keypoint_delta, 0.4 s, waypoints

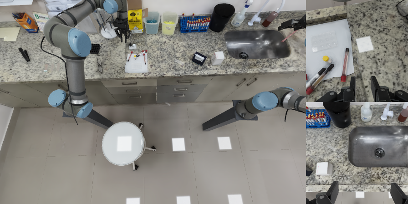R 754 640 658, -1 88 47, 100 1 0, 87. L -251 926 845, -11 91 -41, -98 -4 19, 28. Camera 1039, -1 95 32, 100 1 0

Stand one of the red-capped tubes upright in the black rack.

R500500500496500500505500500 L548521495501501504490498497
